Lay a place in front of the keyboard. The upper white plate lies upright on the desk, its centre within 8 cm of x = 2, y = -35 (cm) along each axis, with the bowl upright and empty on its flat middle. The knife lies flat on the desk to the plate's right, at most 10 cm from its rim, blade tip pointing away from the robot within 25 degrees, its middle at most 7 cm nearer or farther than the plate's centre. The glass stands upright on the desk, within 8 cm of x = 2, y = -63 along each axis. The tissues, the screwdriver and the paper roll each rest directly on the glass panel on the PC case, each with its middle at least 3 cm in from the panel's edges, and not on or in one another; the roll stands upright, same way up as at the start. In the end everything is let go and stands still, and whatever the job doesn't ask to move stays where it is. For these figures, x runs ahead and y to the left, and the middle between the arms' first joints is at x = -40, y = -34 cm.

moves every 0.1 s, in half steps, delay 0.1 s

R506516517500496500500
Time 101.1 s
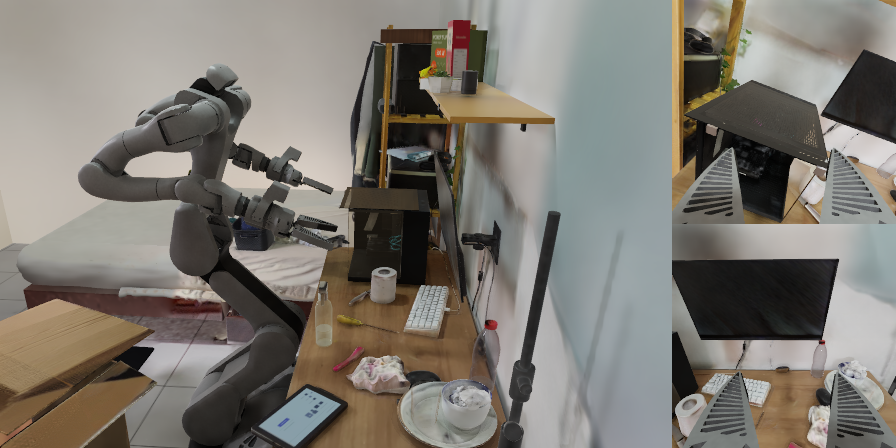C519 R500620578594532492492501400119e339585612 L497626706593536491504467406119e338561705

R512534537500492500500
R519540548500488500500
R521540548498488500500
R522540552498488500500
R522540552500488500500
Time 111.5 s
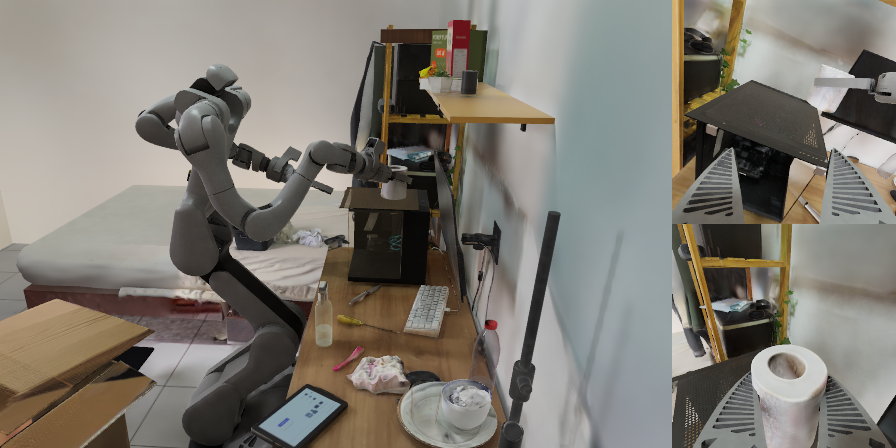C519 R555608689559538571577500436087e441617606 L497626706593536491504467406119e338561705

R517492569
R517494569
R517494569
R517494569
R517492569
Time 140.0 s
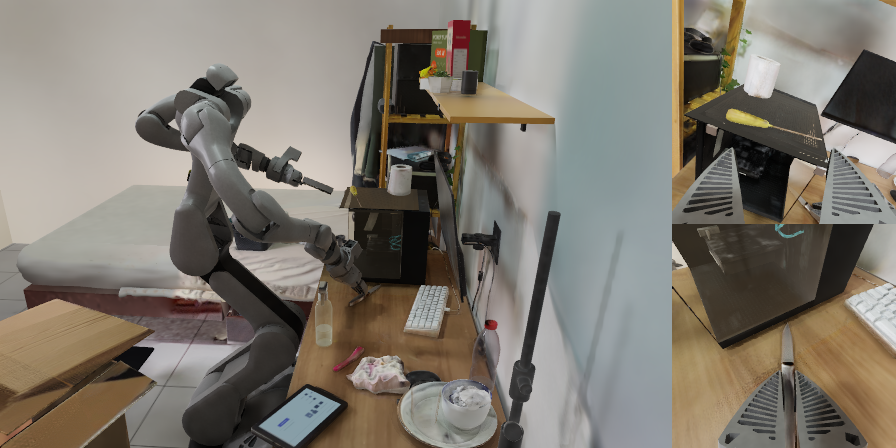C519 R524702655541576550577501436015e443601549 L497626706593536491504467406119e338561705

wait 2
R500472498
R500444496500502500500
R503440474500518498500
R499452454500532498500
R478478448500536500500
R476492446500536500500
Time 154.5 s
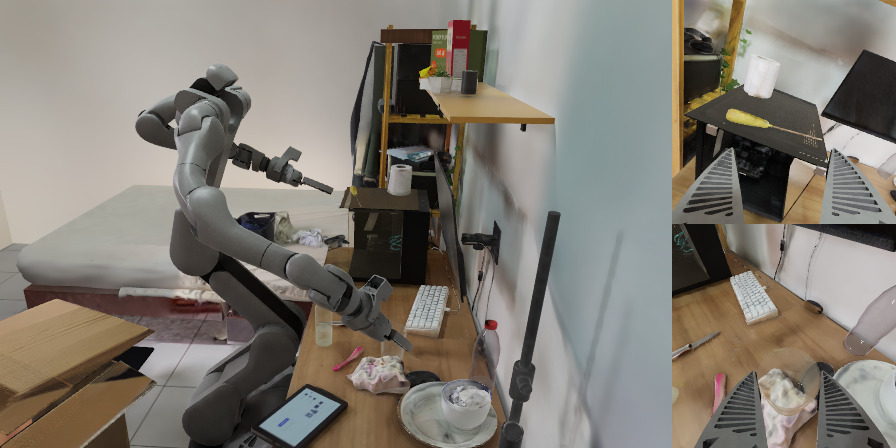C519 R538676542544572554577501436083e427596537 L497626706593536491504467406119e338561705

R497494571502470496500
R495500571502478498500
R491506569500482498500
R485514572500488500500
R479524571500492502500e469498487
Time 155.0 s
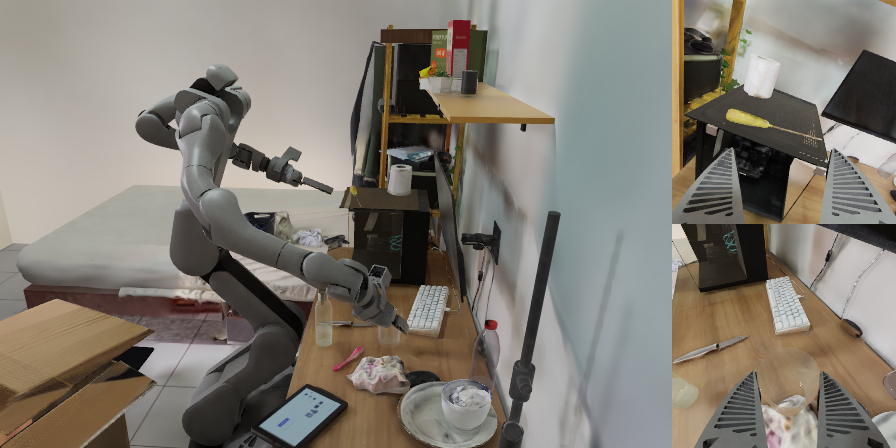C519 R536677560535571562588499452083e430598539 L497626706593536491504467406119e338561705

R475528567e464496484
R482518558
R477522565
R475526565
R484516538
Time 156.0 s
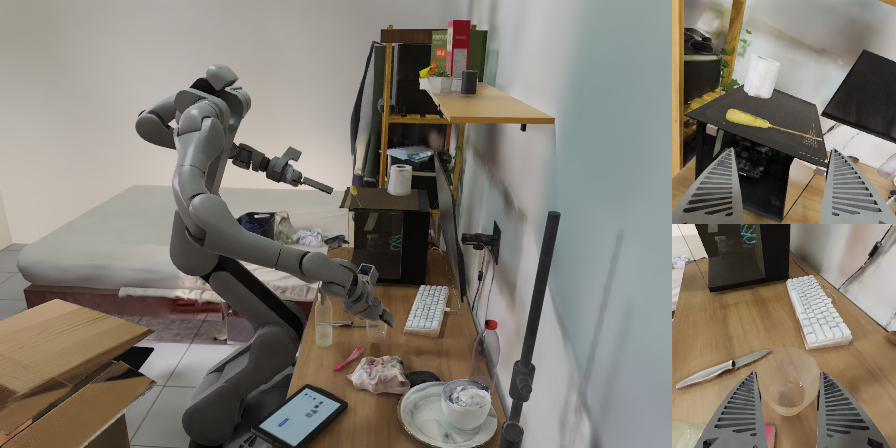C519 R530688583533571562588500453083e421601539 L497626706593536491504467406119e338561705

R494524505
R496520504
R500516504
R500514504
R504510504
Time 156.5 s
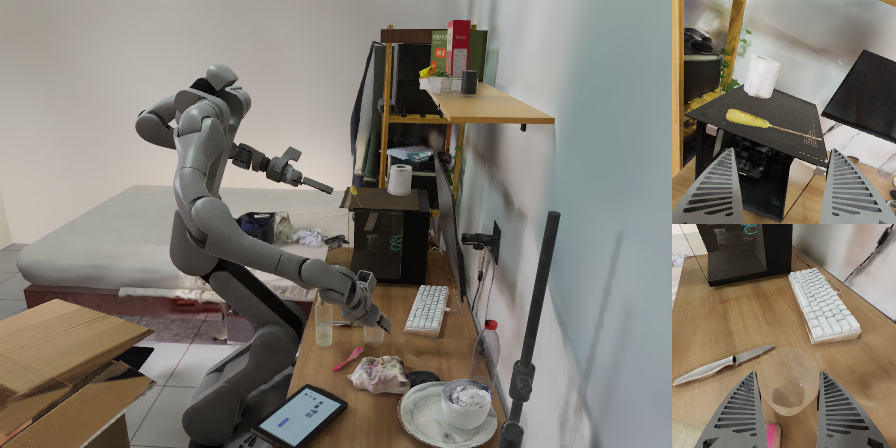C519 R529694583532571562588501453083e422603541 L497626706593536491504467406119e338561705

R504508502
R504508504
R502506504
R504502502500500498523
R504500500500500498523
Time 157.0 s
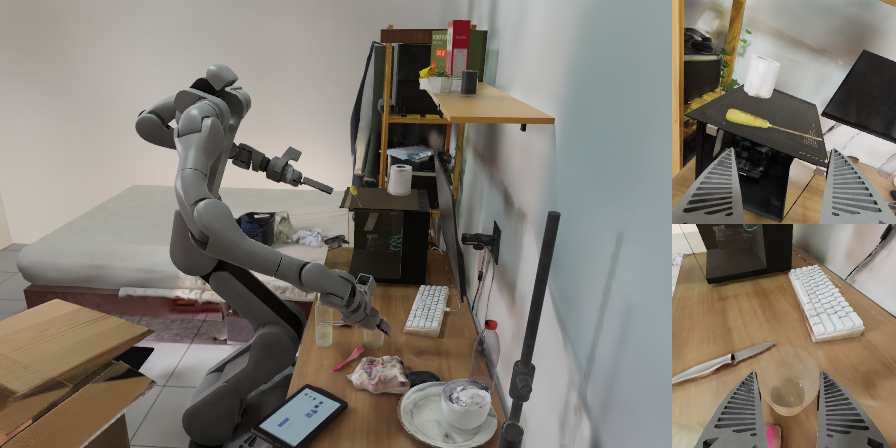C519 R529695584533571562588500453091e422604542 L497626706593536491504467406119e338561705

R500500500500500500514
hold
hold
hold
R490482483
R482462466
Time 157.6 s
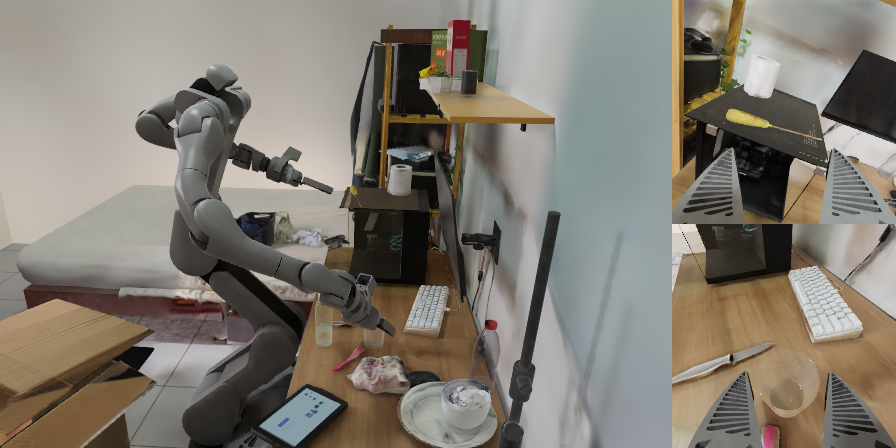C519 R529694583533571563588500453104e421602541 L497626706593536491504467406119e338561705

R479446438
R478440424
R488446427
R495458436
R505466435494498501495
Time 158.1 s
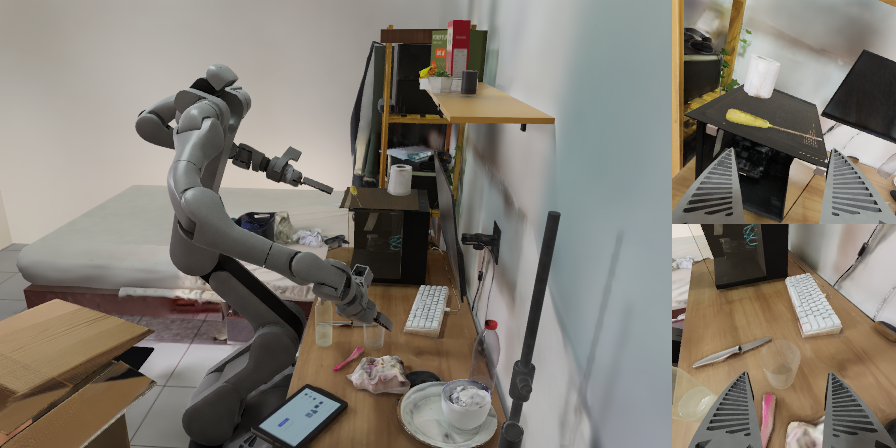C519 R524681568532571562588501453104e419595534 L497626706593536491504467406119e338561705

R515464434490496499495
R519472432480490498492
R515482430474486501492
R519486434470486501492
R524490437468484499492
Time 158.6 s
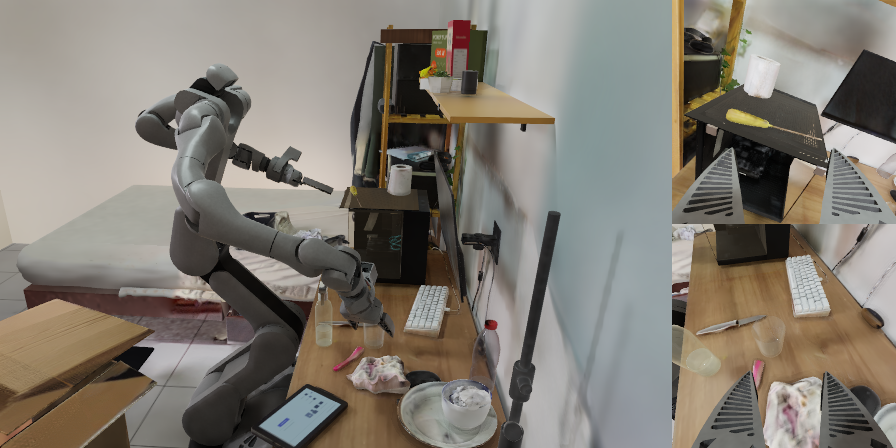C519 R526678550525583550593495462090e425591533 L497626706593536491504467406119e338561705

R520494440468484501492
R522494443468484501492
R522494443468484501492
R522492445468484501492e532478497
R520494446468484501492e528476497
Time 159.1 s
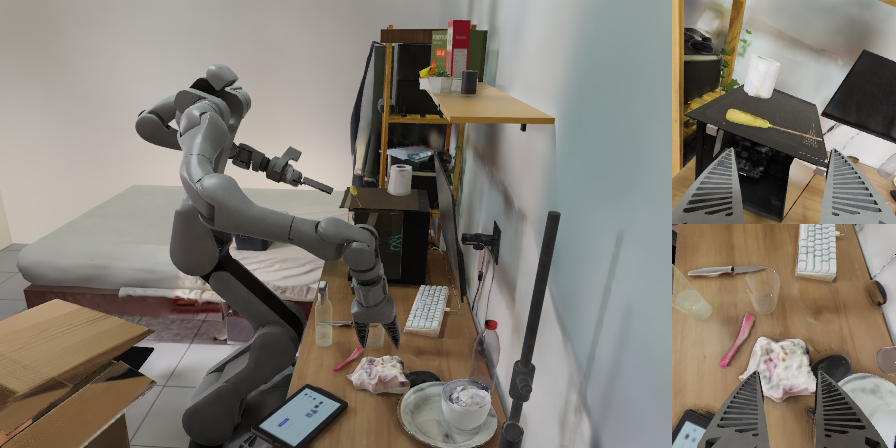C519 R528680535515595526598490481073e433588533 L497626706593536491504467406119e338561705

R530484437468484499492
R526488439468484499492
R520496446468484501492
R517498448468484503492
R519496448470484503492
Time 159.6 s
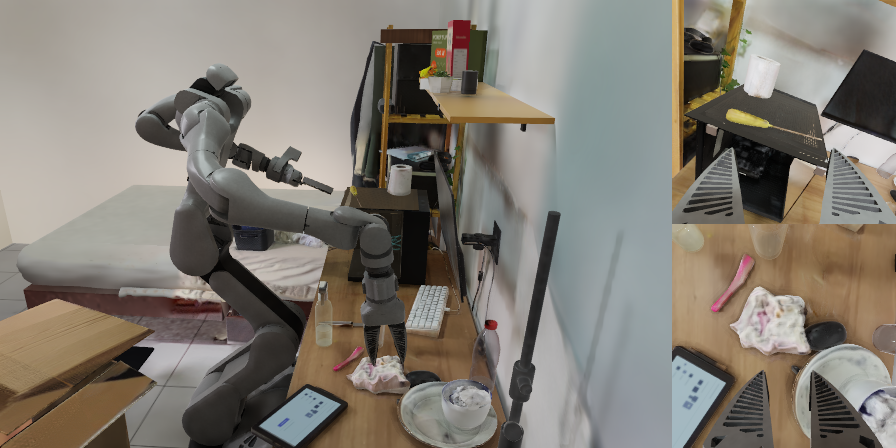C519 R532680518511599497599489499056e439585534 L497626706593536491504467406119e338561705

R519496448470484501492e518484500
R516498446468482501492e514484499
R528486437466484500492
R524492441468484501495
R519500448468484503500
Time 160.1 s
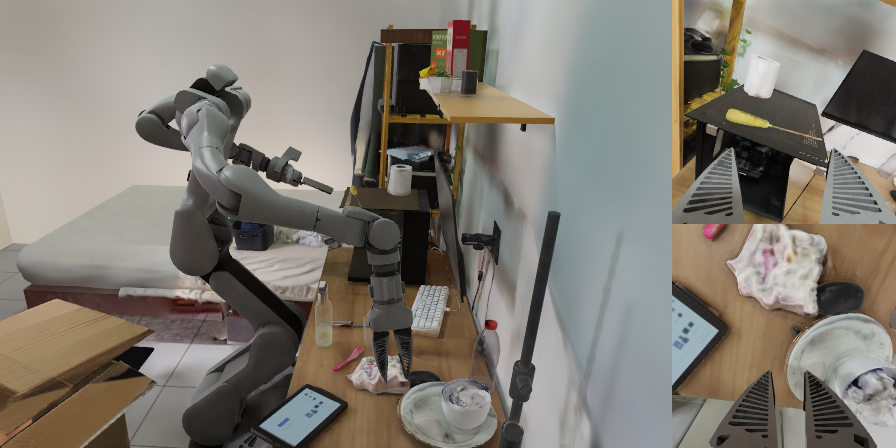C519 R535681502511595470598494517041e442584535 L497626706593536491504467406119e338561705

R516500446468484503500
R515510454474486501500
R514516462478490500500
R507518471482492502500
R505512487492494501500e506496501
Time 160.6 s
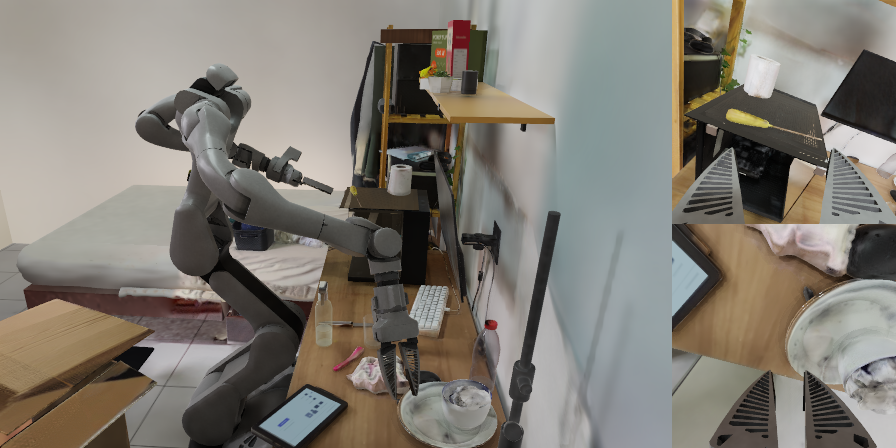C519 R538684491514585449595503530041e445587538 L497626706593536491504467406119e338561705

R499516494e504494500
R509506491498502498500
R504512496
R506512499
R504510498498500498500
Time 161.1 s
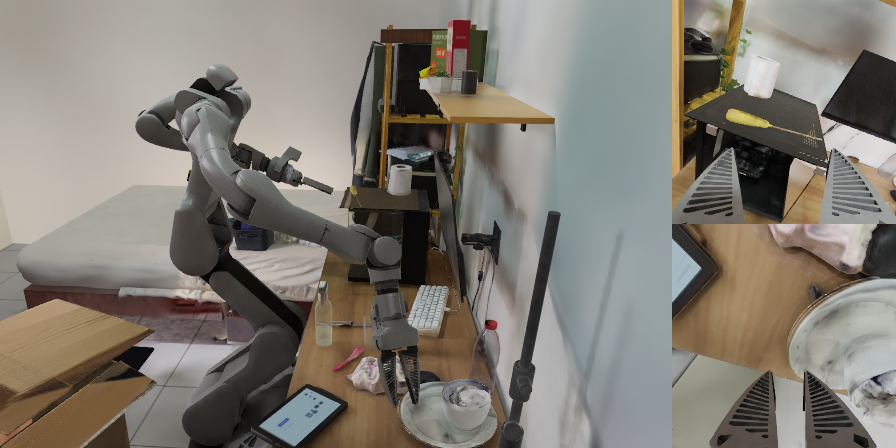C519 R538687490514585448595503530041e446588539 L497626706593536491504467406119e338561705

R500512498
R498516498
R496516498
R496512498e502494498
R496508498e502492496
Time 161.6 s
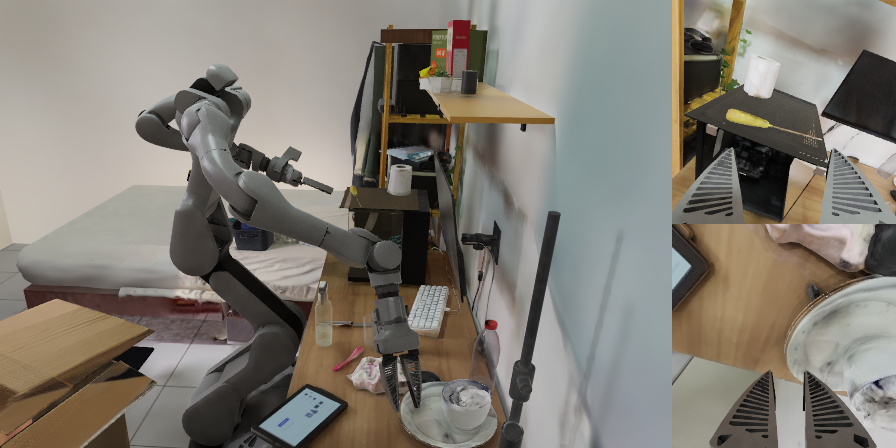C519 R537691490514584448595504531041e446588540 L497626706593536491504467406119e338561705

R510490497
R504494498
hold
hold
hold
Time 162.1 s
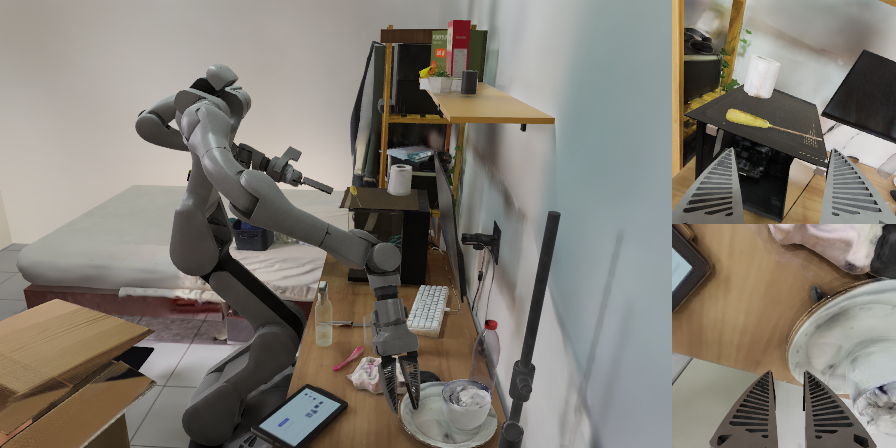C519 R538690489514584448595503530041e447588540 L497626706593536491504467406119e338561705

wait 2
R504514498
R508530495
R504524502
R499524506
R498528504
R494526505
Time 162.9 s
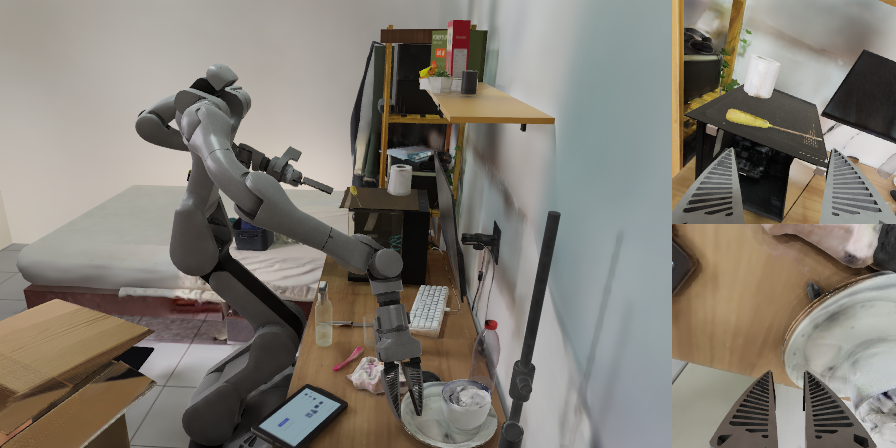C519 R540694488515584447596501529041e449590543 L497626706593536491504467406119e338561705

R494524505
R492524503
R492524505
R492516505
R494516505
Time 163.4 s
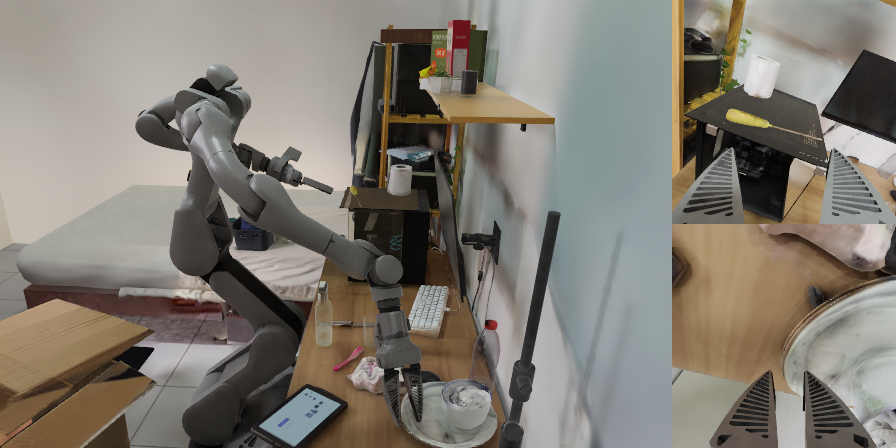C519 R540697488515584447596502529041e450592545 L497626706593536491504467406119e338561705

R494518505
R492520505
R492520505
R492516505
R492512505500496502460
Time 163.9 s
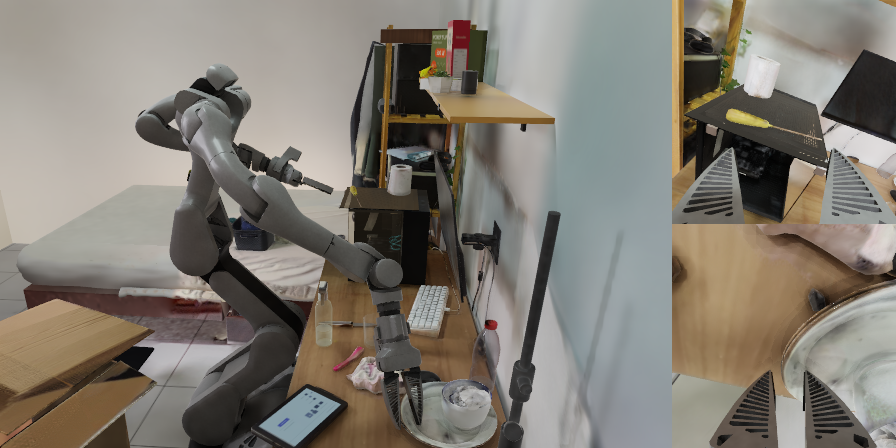C519 R540700488515584447596502529041e451592547 L497626706593536491504467406119e338561705

R492510503500496502460
R492508501498498502481
R492508501498500502485
R492508501500500502485
R492508501500500502485
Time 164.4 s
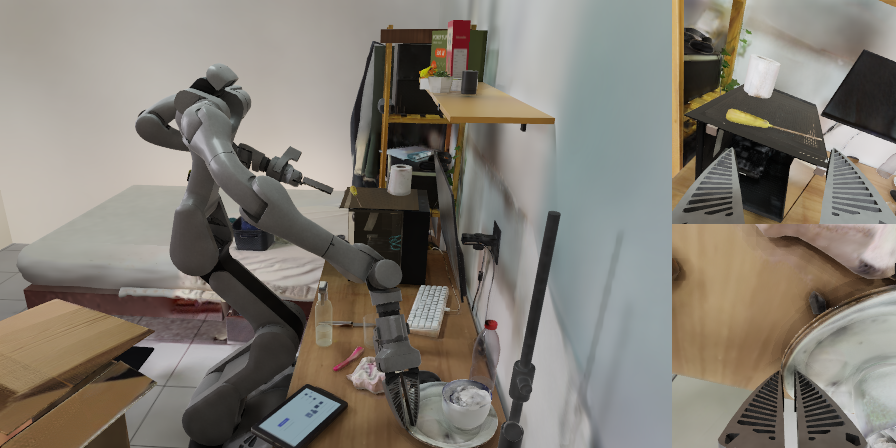C519 R540700488515584447595502530016e451593547 L497626706593536491504467406119e338561705

R492508503
R492508503
R492506503
R492506503
R492506503
R492506503
R490502503
R490496503
R490492501
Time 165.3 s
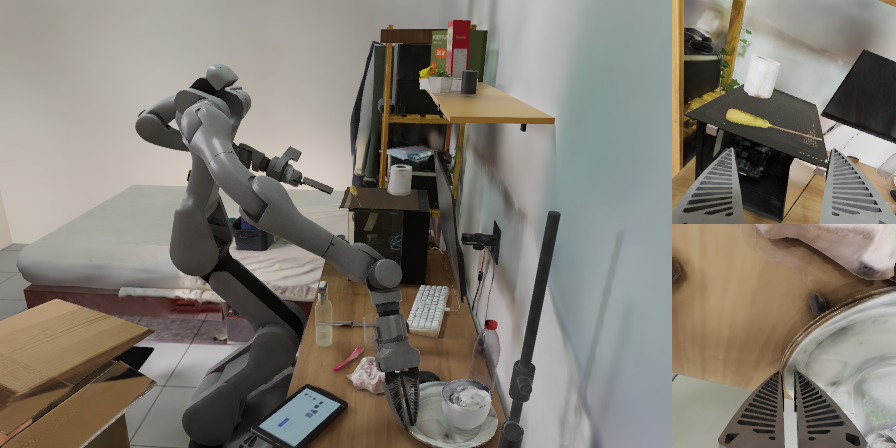C519 R540700489515584447595502531015e450592546 L497626706593536491504467406119e338561705

R494488499
R494486497
R496484496
R498488498
R502494498
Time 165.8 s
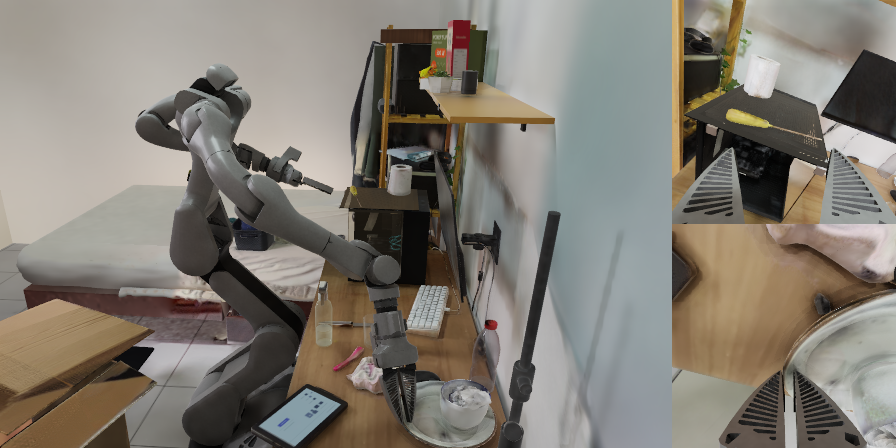C519 R538698489515584447595503531013e449591544 L497626706593536491504467406119e338561705

R502496498
R502496498
R504496500
R504496500
R502496498
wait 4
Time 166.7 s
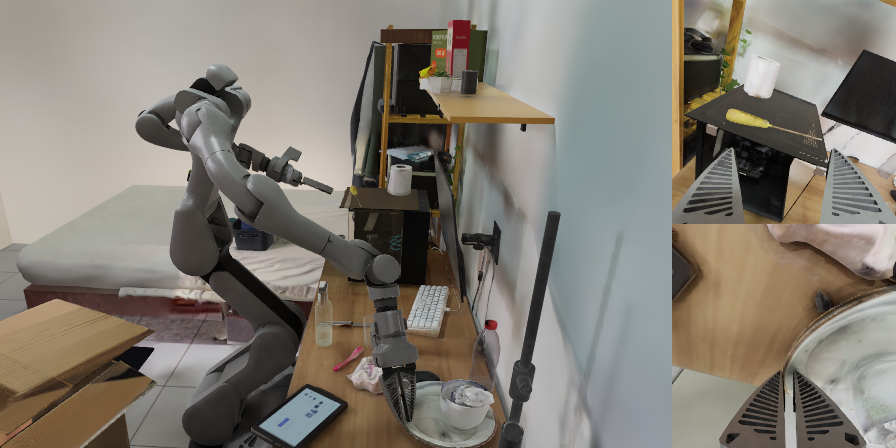C519 R538697489514584447595503530013e448591543 L497626706593536491504467406119e338561705

hold
hold
R496494500
R490490501
R486488499
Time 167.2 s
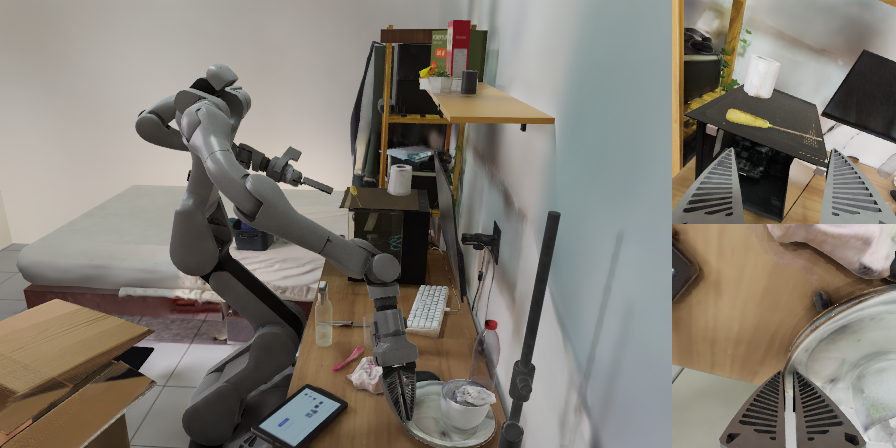C519 R538695489515584447595502531011e447590541 L497626706593536491504467406119e338561705

R480490498
R476494499
R474498497
R474498497
R472500499
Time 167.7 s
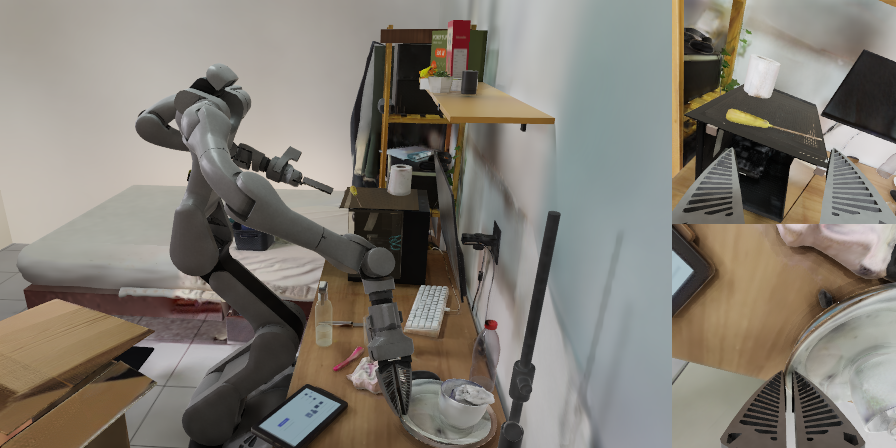C519 R535692489515584447595502531009e443588538 L497626706593536491504467406119e338561705

R472502499
R472504499
R472504499
R474504499
R478504498
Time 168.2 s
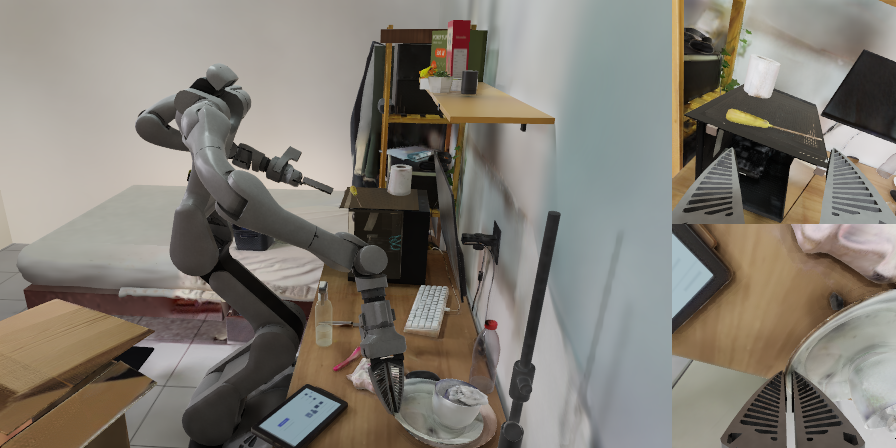C519 R531691489515584447595502531009e439586535 L497626706593536491504467406119e338561705

R480506498
R480506498
R478504498e491486489
R482506500e495488492
R498498498500500500533
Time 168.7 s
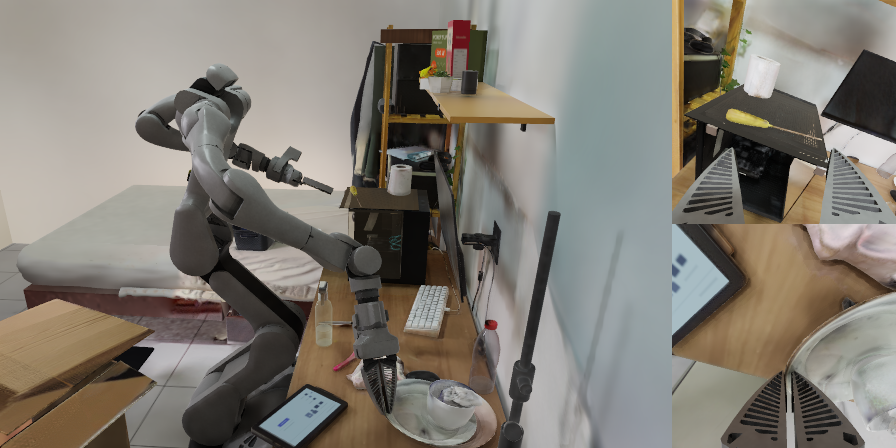C519 R527691489515584447595502530008e437585533 L497626706593536491504467406119e338561705

R498500498500500500533
R496502500500498502524
R496504500500498502505
R496506502
R496504502
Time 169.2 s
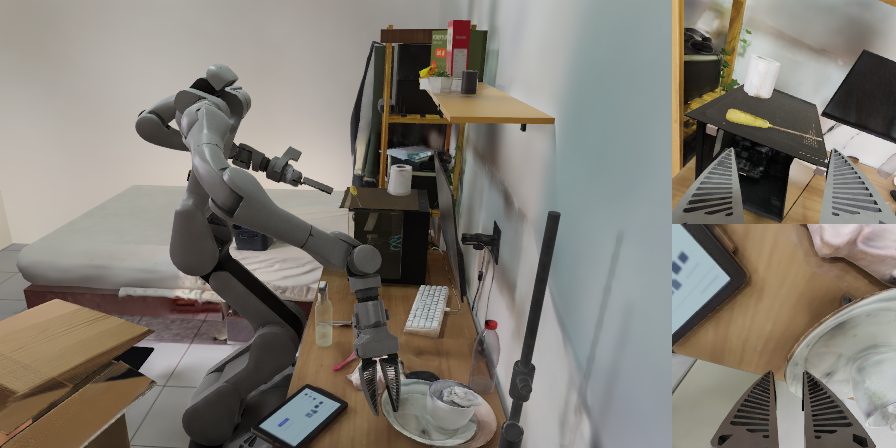C519 R527691488515584447595502530039e436584532 L497626706593536491504467406119e338561705

R498502502
hold
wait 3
R490484503503502494500
R481466506507504487500
R481474506512508477500
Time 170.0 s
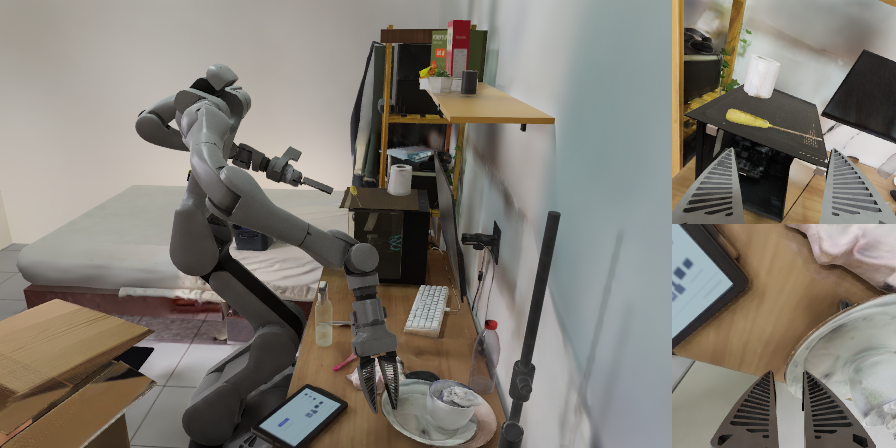C519 R526688491518585450595498530039e432582530 L497626706593536491504467406119e338561705

R483494512517510470500
R479504512517510470500
R479502512517510468500
R479502512519510468500
R479502510517510470500
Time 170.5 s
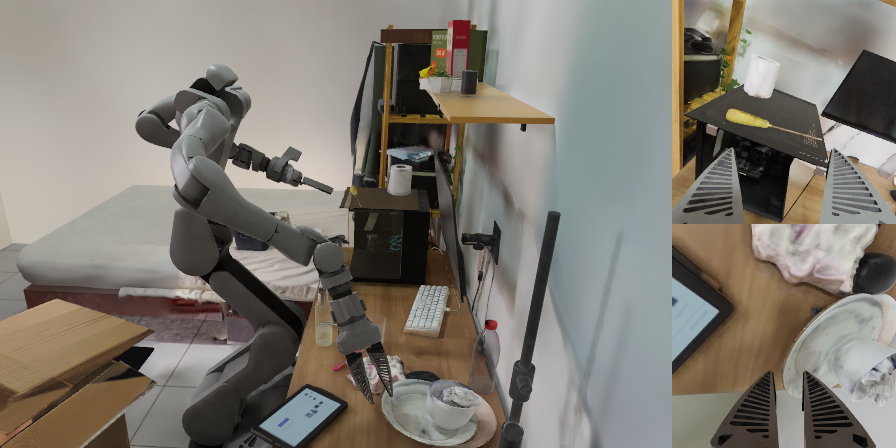C519 R525688497540584463592465520039e417576524 L497626706593536491504467406119e338561705

R481502510517510470500
R481504512517510468500
R450532519519508474500
R434546527525510471500e414512509
R431544531529512465500e416504509
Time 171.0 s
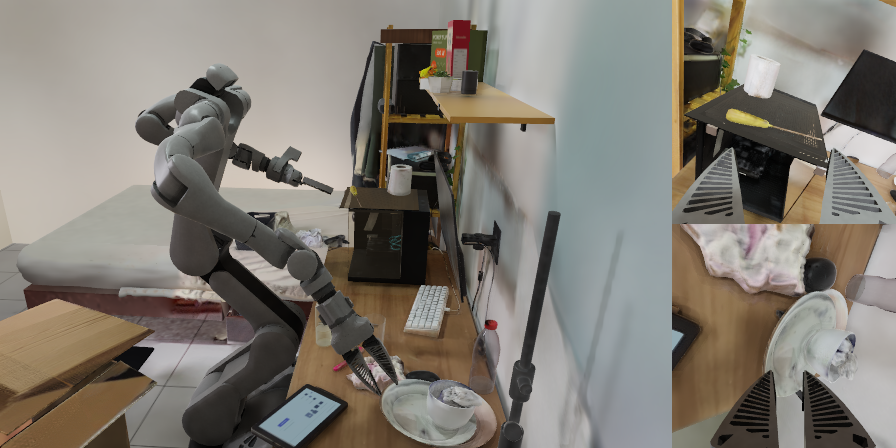C519 R529683500559575470580440509039e405575524 L497626706593536491504467406119e338561705

R433542533530512461500e421504510
R437546529527512465500e423522518
R442550520523512471500e430544525
R461560508513506491500
R504542500
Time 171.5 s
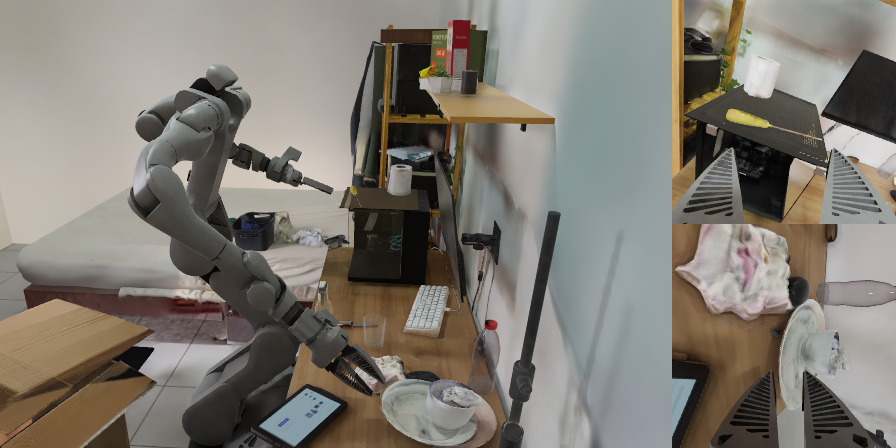C519 R522690506575562478562422491039e393582528 L497626706593536491504467406119e338561705

R531518493
R535506492e503550526
R525508493e501544526
R510510499
R512504499
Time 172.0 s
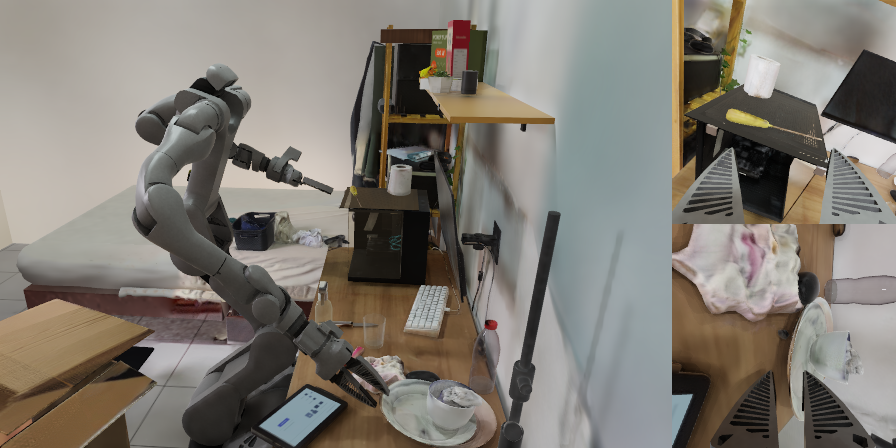C519 R527694504575562478561422490039e392592533 L497626706593536491504467406119e338561705

R510506497
R512506497
R512506497
R512504497e503520514
R512504497e503520514
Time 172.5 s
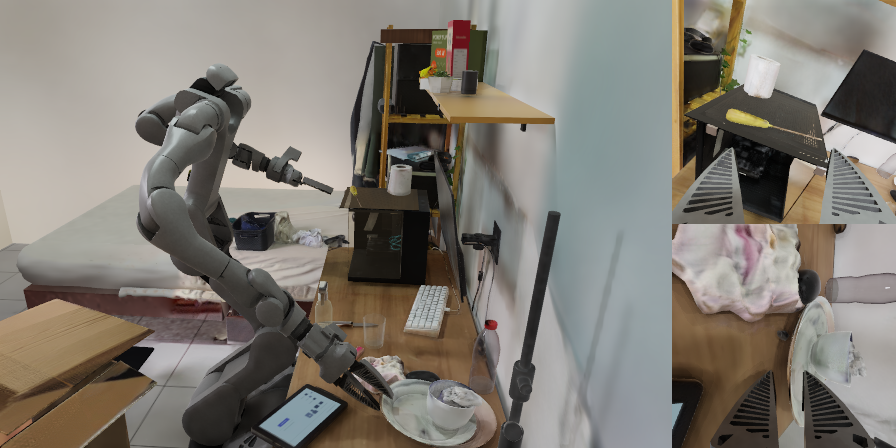C519 R529696504575562478561422491039e394595535 L497626706593536491504467406119e338561705

R506504499
R504500500500500500462
R500502500500500500462
R500502500500500500482
hold
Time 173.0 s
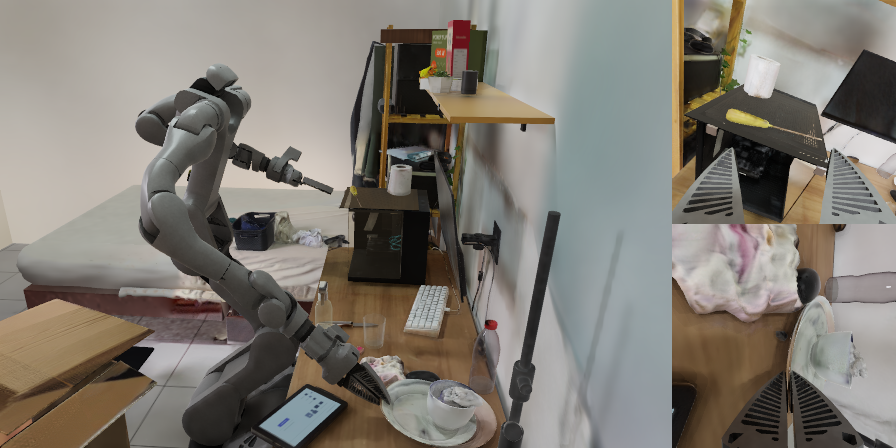C519 R530697503575562478561422490005e394597536 L497626706593536491504467406119e338561705

hold
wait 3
R496482500501500494496
R490466501503500488496
R484460504503500486496
R482460504503500486496
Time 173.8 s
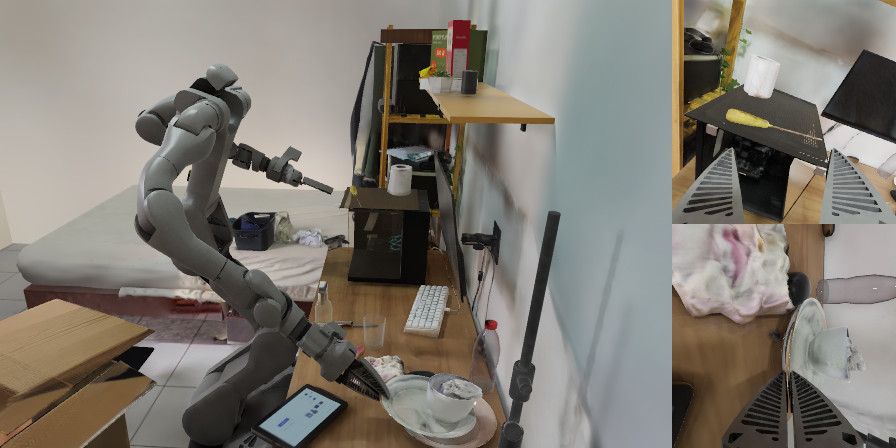C519 R529690504580556479554417488005e389593535 L497626706593536491504467406119e338561705

R477454512503498488496
R474448517501498490496
R462436536499496494496e443456494
R449428550e428450500
R432436563500496500496
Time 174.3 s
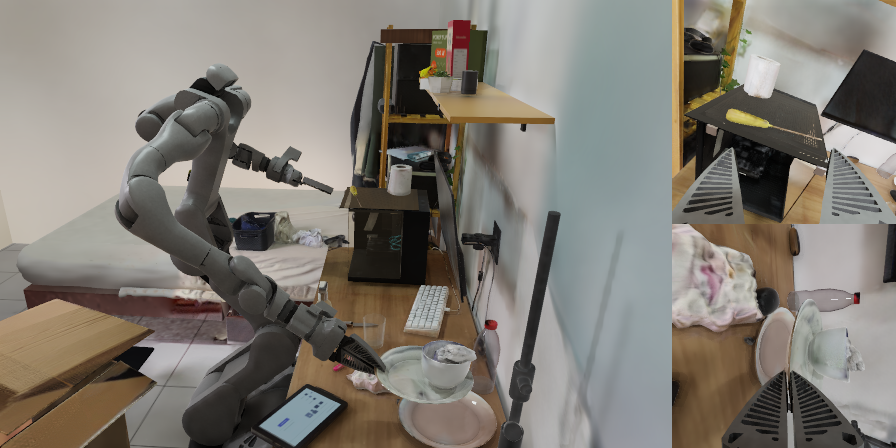C519 R526671510586548481546412489005e379585533 L497626706593536491504467406119e338561705

R424444566
R432436563500496502496
R436434565500496500496
R448448562500496500496
R462456556500498498496
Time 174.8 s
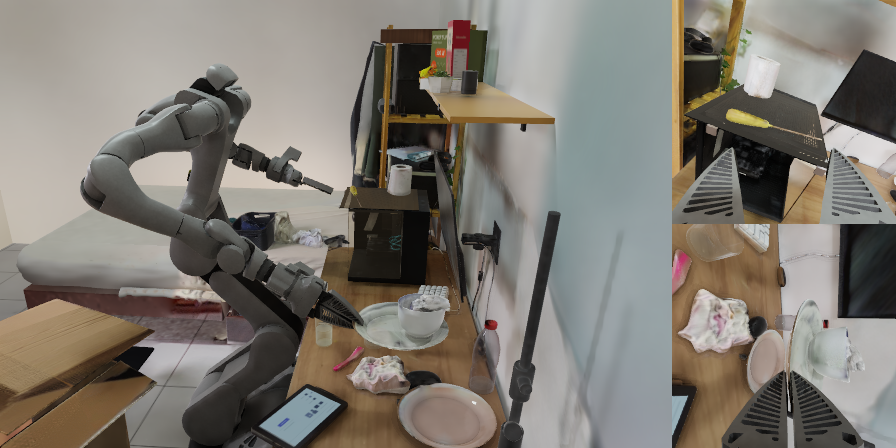C519 R513654528587547485547412491005e364574536 L497626706593536491504467406119e338561705

R478466557498496498496
R490470561
R494472561498496498496
R499482566500494498496
R503490568500494498496
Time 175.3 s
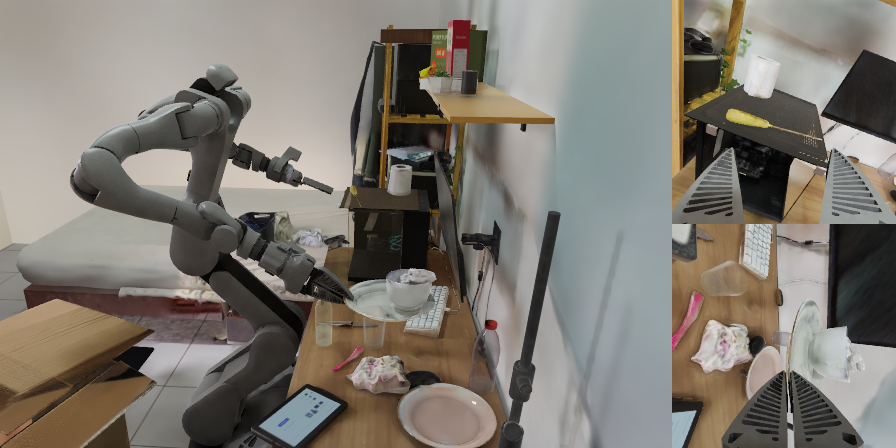C519 R509649546587548489547412493005e360571537 L497626706593536491504467406119e338561705

R507488568500494498496
R517480567498494496496
R517482569498494496496
R519480568498494496496e535522488
R521478568497494494496e537526490
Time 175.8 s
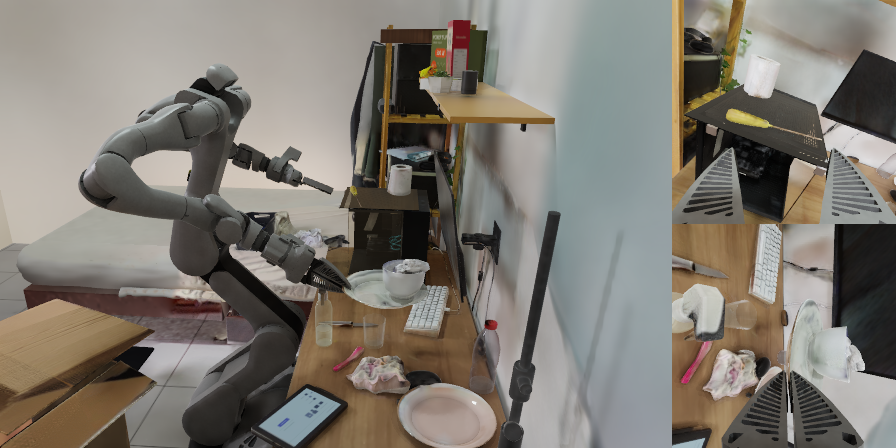C519 R509650563587549493549413495005e366573534 L497626706593536491504467406119e338561705

R525476566499494494496
R527470564497494492496
R527472566497494492496
R533466563497494490496e537552506
R540454560497494488496e518568522
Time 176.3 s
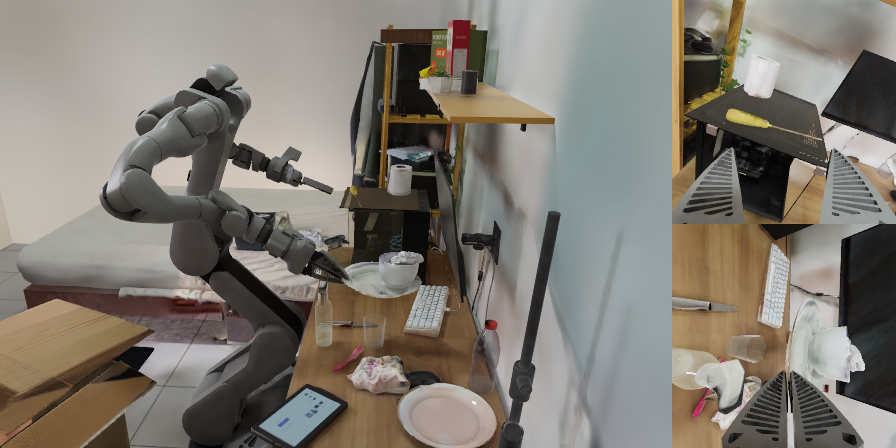C519 R509651584587550499550413499005e376583534 L497626706593536491504467406119e338561705

R536460561499496490496
R532466559499498492496
R534466559501498490496e505572548
R532472559501496490496e496568555
R517490569502494496496
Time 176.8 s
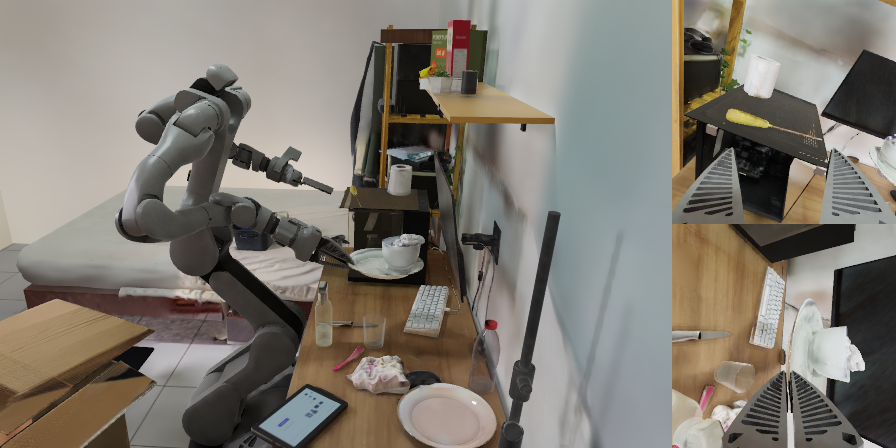C519 R513648599588547502547412502005e378597542 L497626706593536491504467406119e338561705

R507504568502494498496
R509502563501492494496
R500516560502490496496
R496524557502490496496
R493530547500488496496
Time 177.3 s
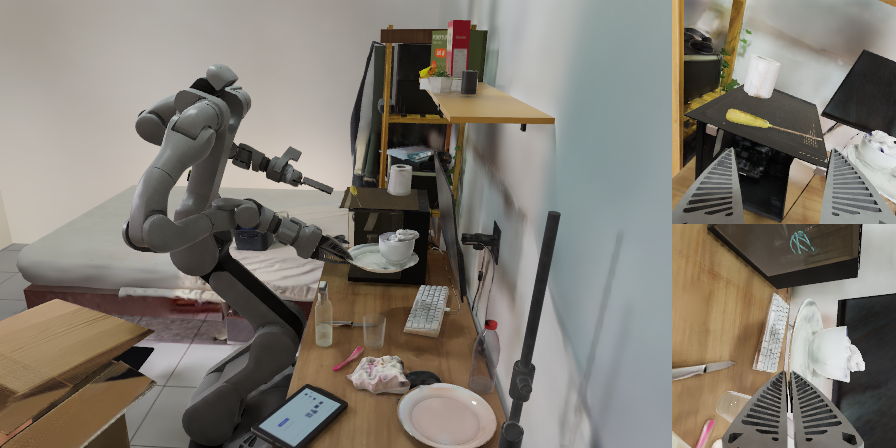C519 R511655616587548510548412505005e376605550 L497626706593536491504467406119e338561705

R488536541500488496496
R482544536500488498496e485498508
R477550533500488498496
R475556527500488498496
R473556527500488500496
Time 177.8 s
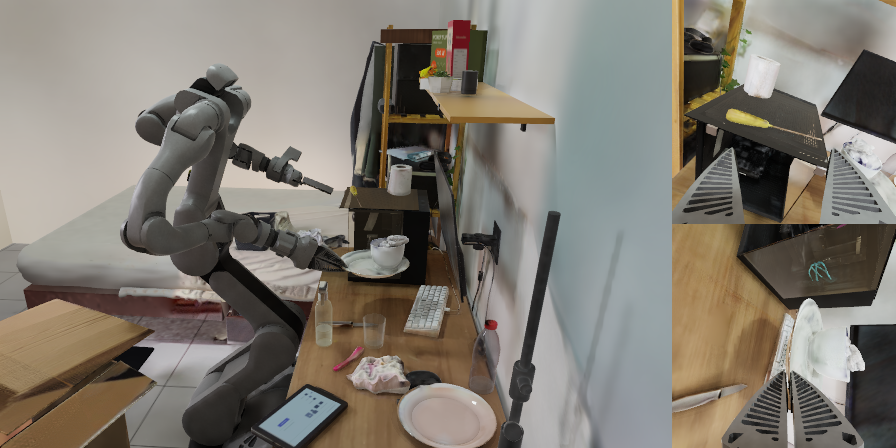C519 R506668625586546520545411510005e374606552 L497626706593536491504467406119e338561705

R471556529500486500496
R473556527500486498496
R473556527500486500496
R475556527500488500496
R482554522502490498496
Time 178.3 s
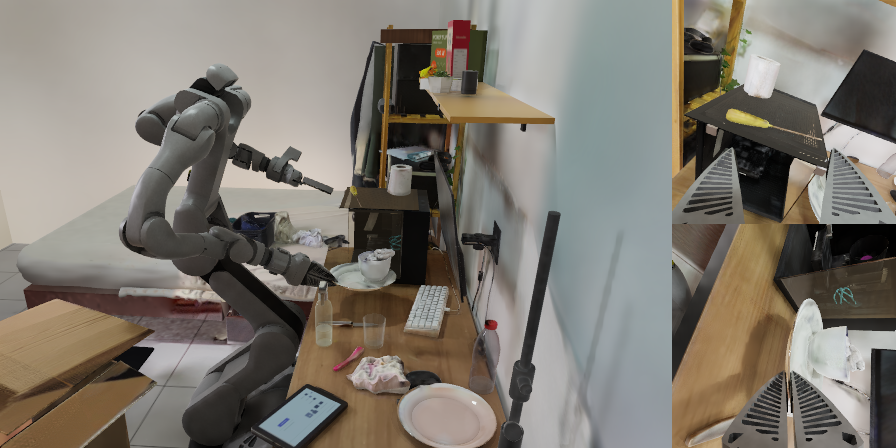C519 R498685633582547531544412517005e374606553 L497626706593536491504467406119e338561705

R488550515502494498496
R497530508
R502524504
R504524502
R500522502
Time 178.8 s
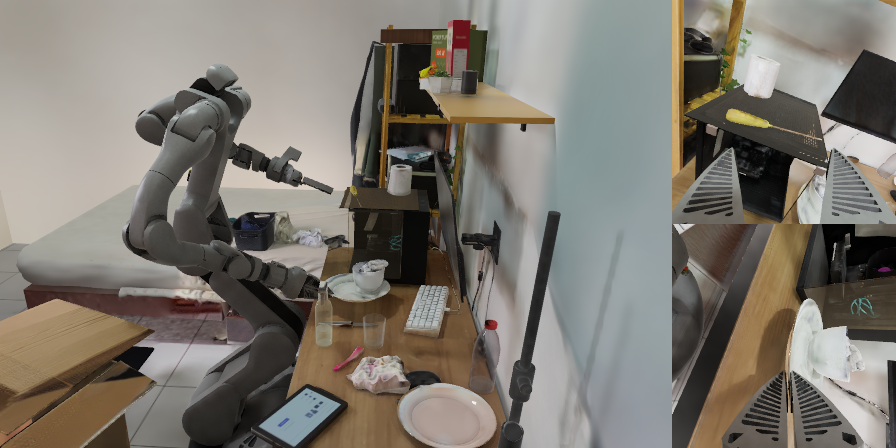C519 R495695634582548533544412518005e374608556 L497626706593536491504467406119e338561705

R504516504500500500496
R506512501500500502496
R506510501
R504504502e495504509
R504500502500500500496
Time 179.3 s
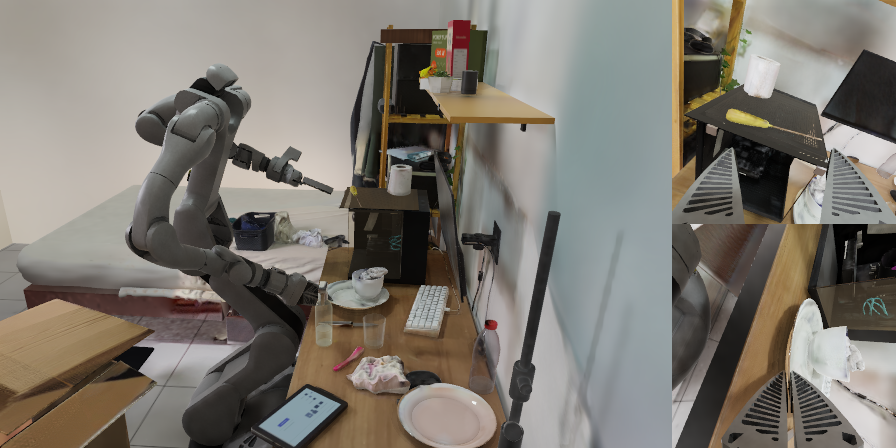C519 R495700635581549533546413518005e375610557 L497626706593536491504467406119e338561705

R504502500
R504506500498500502496
R506504499
R508502499
R506500499500502500514
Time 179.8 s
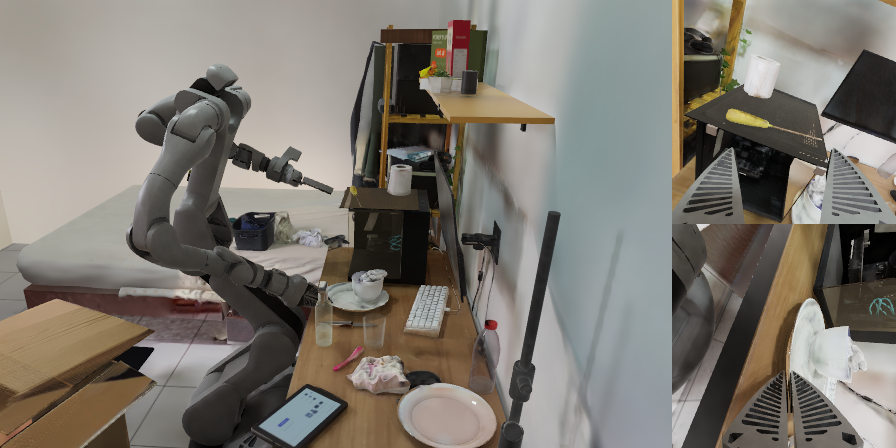C519 R495702635580551533547414519004e375610559 L497626706593536491504467406119e338561705

R504496500500502500514
R504496498500500498512
R504498496
R504498496
hold
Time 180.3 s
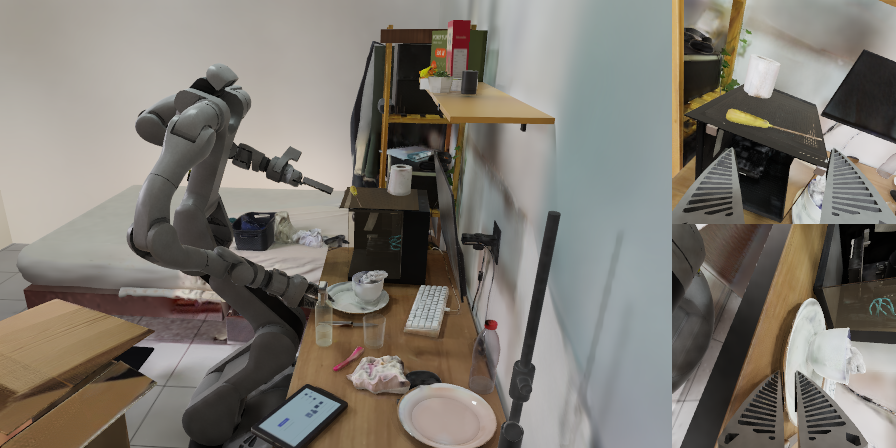C519 R496702635580551533547414519017e375610559 L497626706593536491504467406119e338561705

hold
R489494495
R479490490
R468492485
R468492481
R470490483502502504500
